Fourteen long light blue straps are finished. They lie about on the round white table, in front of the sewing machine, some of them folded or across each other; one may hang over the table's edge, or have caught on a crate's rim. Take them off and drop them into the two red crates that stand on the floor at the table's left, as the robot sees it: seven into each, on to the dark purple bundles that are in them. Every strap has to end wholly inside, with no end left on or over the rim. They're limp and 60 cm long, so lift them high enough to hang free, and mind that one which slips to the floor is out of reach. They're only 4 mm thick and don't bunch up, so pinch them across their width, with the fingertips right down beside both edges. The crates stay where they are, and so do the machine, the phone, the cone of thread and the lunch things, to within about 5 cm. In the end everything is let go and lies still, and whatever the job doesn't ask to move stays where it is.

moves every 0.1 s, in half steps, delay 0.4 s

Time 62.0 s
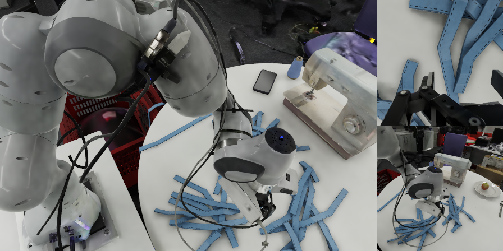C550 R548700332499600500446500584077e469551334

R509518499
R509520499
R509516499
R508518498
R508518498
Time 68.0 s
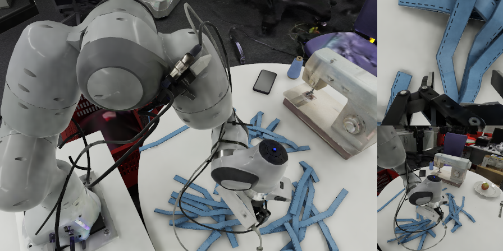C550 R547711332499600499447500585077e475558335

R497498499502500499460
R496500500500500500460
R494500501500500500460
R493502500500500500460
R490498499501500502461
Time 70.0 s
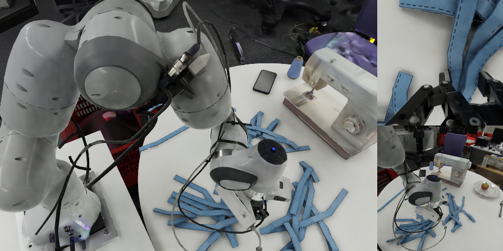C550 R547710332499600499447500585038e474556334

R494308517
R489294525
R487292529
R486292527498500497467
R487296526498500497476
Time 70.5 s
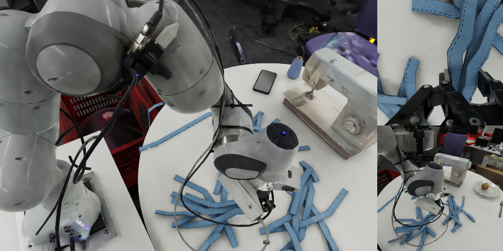C550 R547692332498600500446499584038e463547332

R492300526499502498485
R496300525499502498492
R500302528
R501302530
R497306541
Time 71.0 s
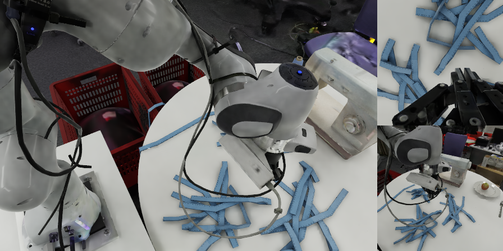C550 R544655336499600500446499584004e440535328

R494308552
R485318574
R478326589
R467342610
R460356626
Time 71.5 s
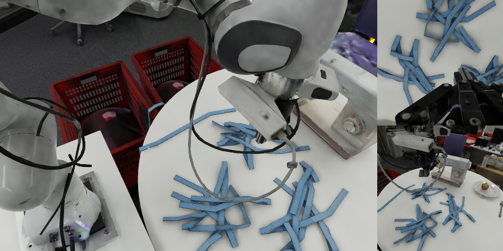C550 R541620340499600500446499584000e425532325

R453378641
R448396652
R447420650
R450436643
R458452622
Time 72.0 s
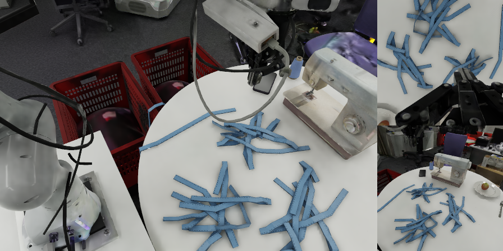C550 R533591357499600499446500584000e419532325

R469462604
R484470579505500501500
R493478562506500503500
R501482546506500503500
R505486536506500503500
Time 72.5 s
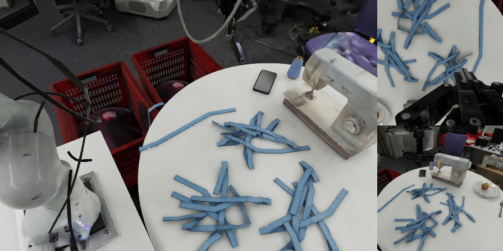C550 R521579381501600497446503584000e418531327

R507488531505500504500
R506488529505500504500
R506488529505500504500
R508486530506500503500
R508488525
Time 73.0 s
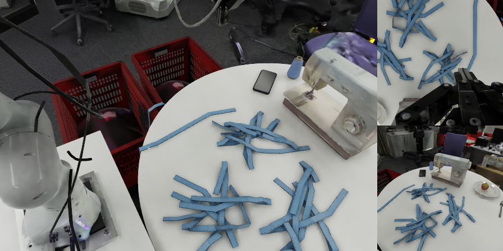C550 R519577386501600497446503584000e418532328

R507492517
R504494507
hold
hold
hold
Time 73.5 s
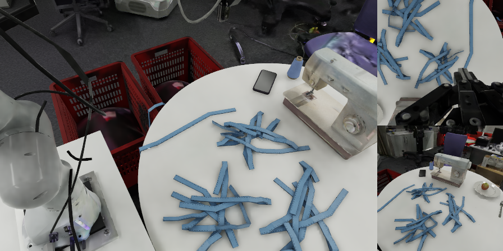C550 R519576390500600499446501584000e420532329

hold
R496502498
R497502499
R497502499
R496502498
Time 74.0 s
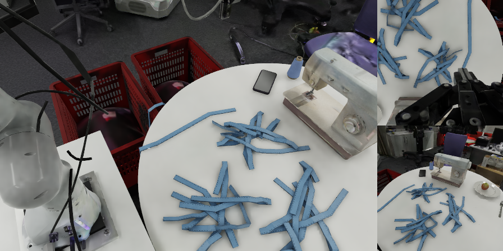C550 R520575390499600500446500584000e421532329

R496502498
R496502498
R496502498
R496502498
R496502498
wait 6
R504500502
R504500502
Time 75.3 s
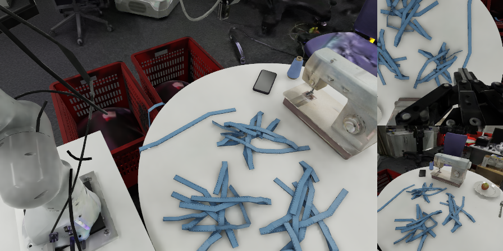C550 R519575390499600500446500584000e420532329

R510520494499502498540
R517540485499506498540
R527578468499510498540
R534606452499514498540
R540636434499518498540
R544652425497522499531
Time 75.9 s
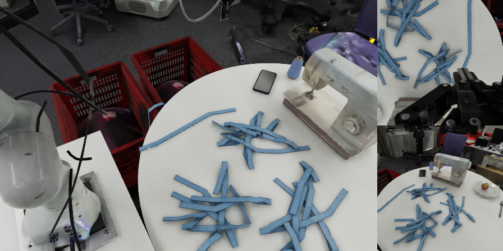C550 R519576390499600500447500585007e420532329

R546662420497522499523
R545662418496522498514
R547662421496522498505
R550664424496522498500
R555664424496522498500
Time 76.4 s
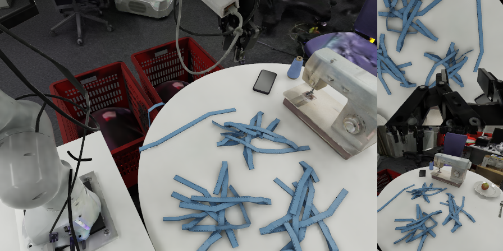C550 R527598382499600501455499589050e421532328

R558664424495520499500
R559664423495520499500
R560664425495520499500
R561666427496520500500
R562666428496520500500
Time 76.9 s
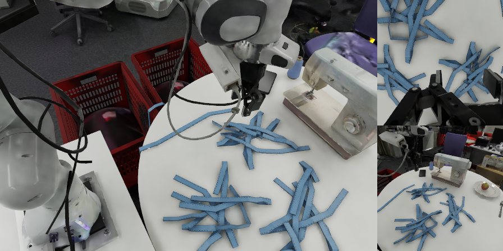C550 R535629367499600502469498595059e426532328

R565668429496520500500
R564670432498522501500
R561658438498520501500
R561646443498518501500
R558618457498514501500
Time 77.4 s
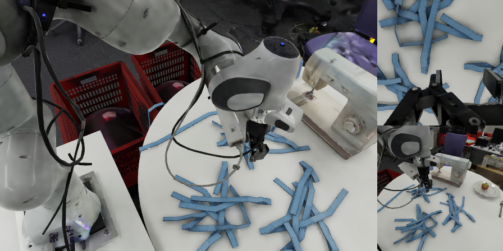C550 R543660353500600500482500598059e442536331

R555598467501510502500
R546570480501506502500
R539550487
R532530495
R526516501
